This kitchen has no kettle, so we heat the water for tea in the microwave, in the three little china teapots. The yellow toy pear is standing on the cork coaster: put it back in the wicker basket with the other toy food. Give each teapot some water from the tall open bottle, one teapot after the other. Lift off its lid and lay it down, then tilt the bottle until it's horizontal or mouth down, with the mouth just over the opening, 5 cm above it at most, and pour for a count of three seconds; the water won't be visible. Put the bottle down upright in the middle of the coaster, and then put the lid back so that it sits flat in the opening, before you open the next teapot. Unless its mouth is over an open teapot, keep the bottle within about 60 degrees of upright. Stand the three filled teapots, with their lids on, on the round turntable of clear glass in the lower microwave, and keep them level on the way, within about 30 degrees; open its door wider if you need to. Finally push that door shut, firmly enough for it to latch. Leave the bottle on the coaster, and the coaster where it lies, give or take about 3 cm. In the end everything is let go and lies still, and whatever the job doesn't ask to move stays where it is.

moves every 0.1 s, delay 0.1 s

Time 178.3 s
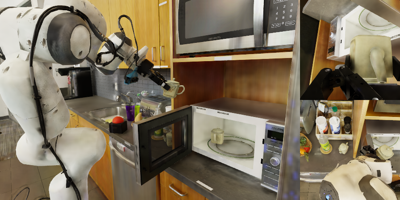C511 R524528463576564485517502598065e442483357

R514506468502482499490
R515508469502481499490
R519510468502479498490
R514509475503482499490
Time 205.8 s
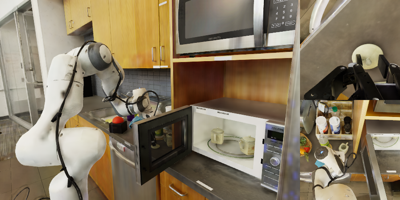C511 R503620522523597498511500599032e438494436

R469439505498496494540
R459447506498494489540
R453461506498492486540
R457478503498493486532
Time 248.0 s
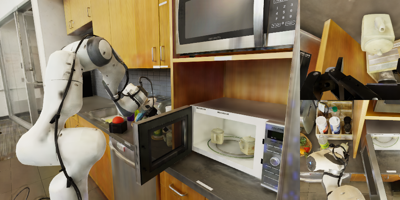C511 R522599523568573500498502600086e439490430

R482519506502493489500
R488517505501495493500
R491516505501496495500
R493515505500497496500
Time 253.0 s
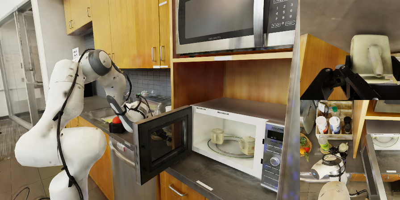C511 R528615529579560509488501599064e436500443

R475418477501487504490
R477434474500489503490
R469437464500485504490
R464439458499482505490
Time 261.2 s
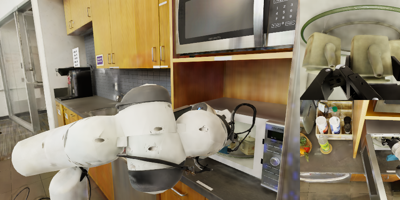C511 R594597474557560557429500571064e499536345

R497501500
R497501500
hold
hold
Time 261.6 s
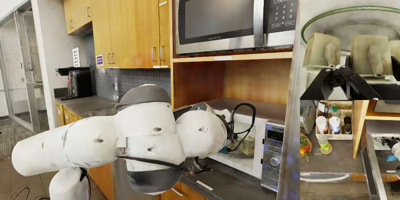C511 R593597473557560556429500571064e499536344

hold
hold
hold
hold
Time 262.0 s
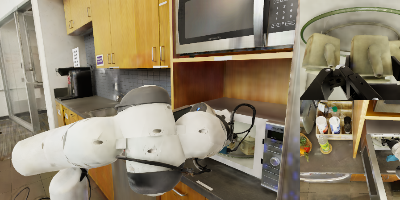C511 R593597473557560557429500571064e499537344

hold
R501504500
R501508500
R501512500
R501515500
R501514500
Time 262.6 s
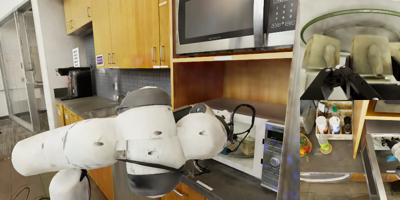C511 R593598473557560557429501570064e499538344

R501510500
R502507501501500501514
R503504500501500501512
R503503500501501501512
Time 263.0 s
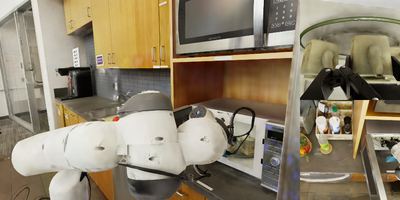C511 R592600473556560557429501570067e499540343

R503503500501500501507
R502504501
R501504501
R500504502
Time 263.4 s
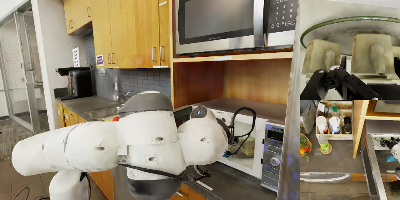C511 R593600473557559557429500570076e499540344

R500502503
R500501503
R500500503
hold
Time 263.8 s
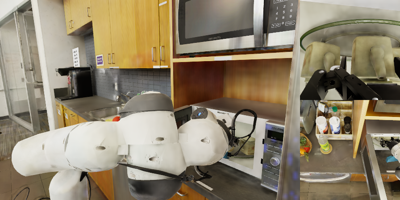C511 R593601473556559558428499570076e499540344

R490490490
R481480479
R470469468
R461460458497501499500
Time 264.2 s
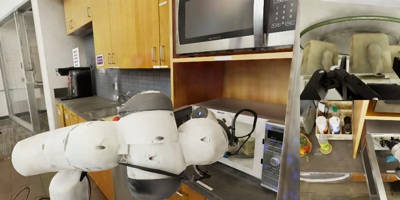C511 R592599473555559559428497570076e498539343

R452455454494503501460
R446454455492505502460
R441453461488508505460e434428480
R439454466485511508460e430425489
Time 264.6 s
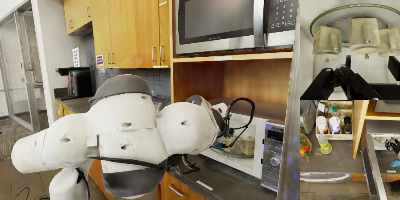C511 R583583464556558559430494571058e487528334

R436455471482514510460
R434456474481515511460
R432461475481517511465
R432464475482519512474
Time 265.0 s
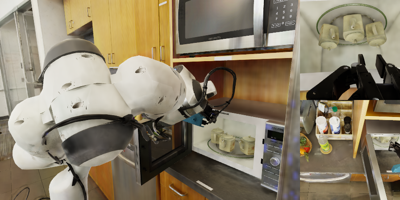C511 R567564459555568547440493580020e470512331

R431468476485521511484
R431469477487523511494
R437477480490522509500
R444484481491521507500e462479508
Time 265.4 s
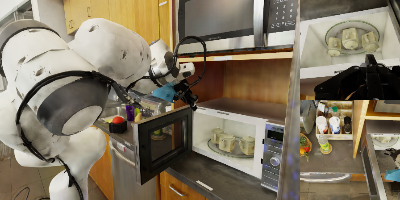C511 R546550457552580530456495590000e457502332

R450489482492520505500e466481509
R465496481493517503500
R465498483493517502500
R463500484494518502500
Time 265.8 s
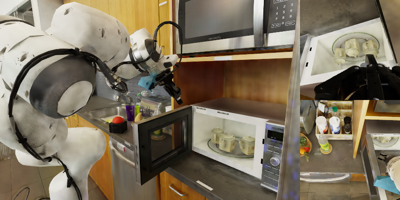C511 R532544457551584520471495595000e451498335

R456499486494520502500
R465500486494516501500
R465503487494517500500
R464506487494519499500
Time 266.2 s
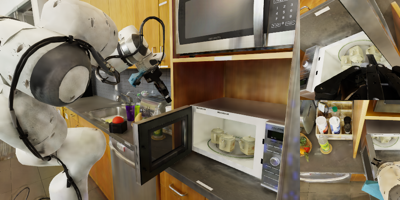C511 R519542458550586512484495599000e447495337

R458508488494521499500
R466507487494517498500
R467510488494518497500e475486515
R467513489495519497500e475485517
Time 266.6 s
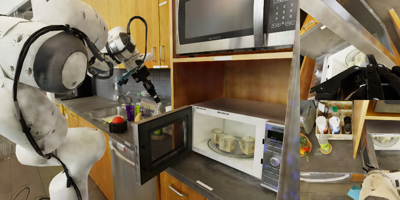C511 R507542460550587505498496600000e445492340

R462516490495521497500
R471514489494517496500
R478523488494515496500
R486529486494513497500
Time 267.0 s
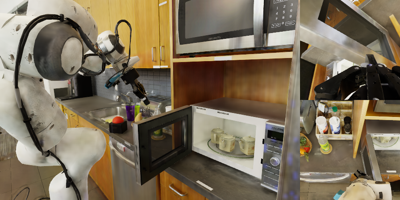C511 R495545462551586498511496599000e441488345

R490533484494511497500
R492531484495510497500
R497527485496508497500
R500524486497506497500
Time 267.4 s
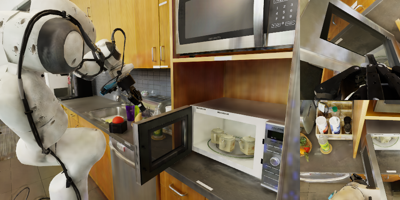C511 R491553462551586492519498598000e440486349

R503520486497504498500
R504517486497504498500
R506516486497504497500
R506515486497503497500
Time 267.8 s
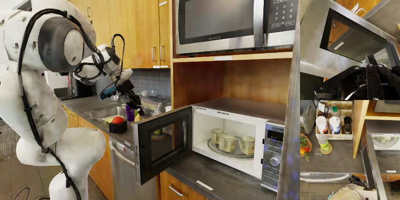C511 R490558462550586491520498598000e440486350

R507515486497503497500
R507514486497503497500e487499500
R508511486497503497500e487499500
R508509486497503497500
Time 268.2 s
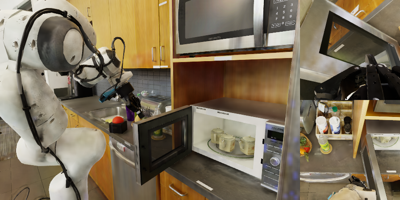C511 R489561462550586491520498598000e440485350

R507506486497503497500
R506505486497503497500
R506504486497503497500
R506504486497503497500
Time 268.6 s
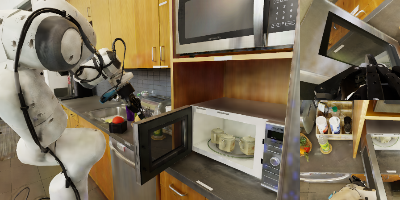C511 R490561462550586491521498598000e439485350

R505504488497502497500
R503502491498502498500
R502500495
R501499498
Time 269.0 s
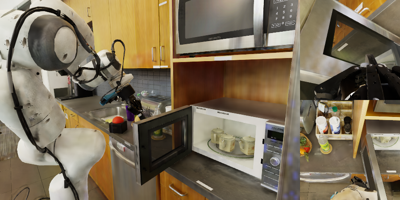C511 R491563459551585488523500597000e437485350

R501498499
R501498499
R501498499
R501498499
hold
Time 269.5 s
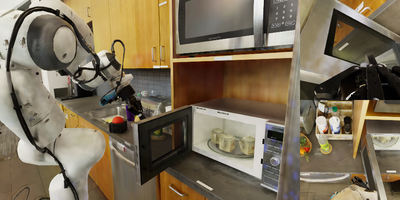C511 R491563459552585488523500597000e436485350

hold
hold
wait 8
R507500493
R515500486
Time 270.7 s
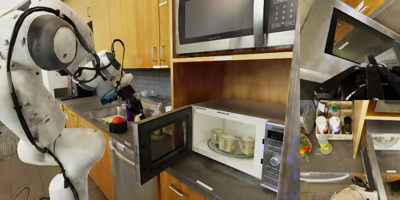C511 R492562459552584487523500597000e436485350

R524501477500499499500
R530502470
R534504464499498498500
R535505461499497497500
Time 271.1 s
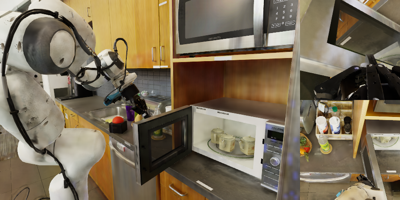C511 R498561454554583486525500597000e436487347

R528505468499497497500
R529506470499496497500e480514478
R532506472500495496500
R529506477500495497500
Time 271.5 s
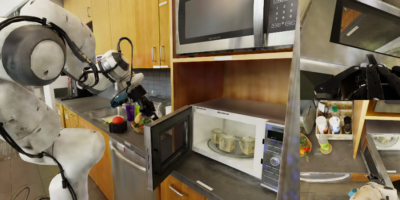C511 R507561444557580485525501597000e434490341

R533507476500496497500
R535506477500495496500
R531506482500495497500
R535506482499495497500
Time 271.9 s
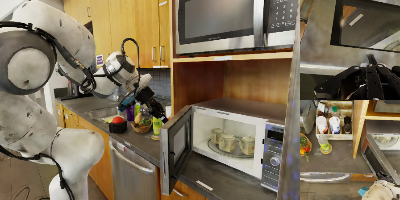C511 R518561437562577485524500597000e431492338

R538506483499495496500
R534506486499496497500
R537507487499496497500
R540507489498496496500
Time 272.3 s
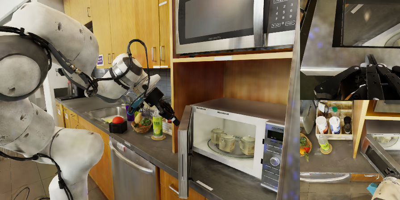C511 R528560432565574485523499597000e430493337

R537507492498496497500e495487519
R542507493497496497500
R547505495497496496500
R543505497497497496500
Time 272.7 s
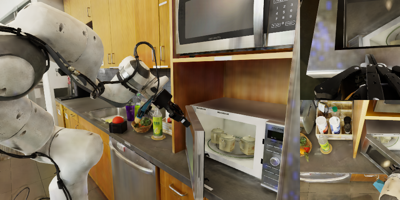C511 R538561429569571487521498598000e430492339

R547505499497497496500
R549505501497497496500
R544505502497498496500
R547506505498498496500
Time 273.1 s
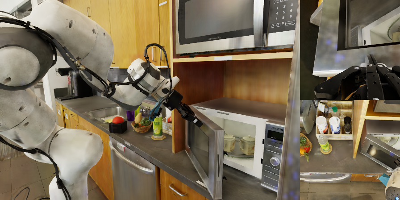C511 R550561428573567487519499598000e432488345

R549506508498498495500
R543506509498498496500
R546506512498499496500
R548506517498498495500
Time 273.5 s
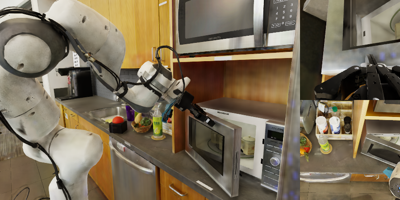C511 R561561428576564486518500598000e437484353

R542506517499498495500
R544506518498498495500
R545506519498498495500
R539506518499498497500
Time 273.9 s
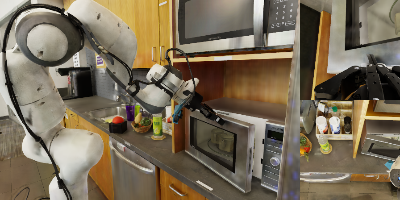C511 R572560431579560486518500598000e442480364

R533506517
R526506516
R522507515
R520508515
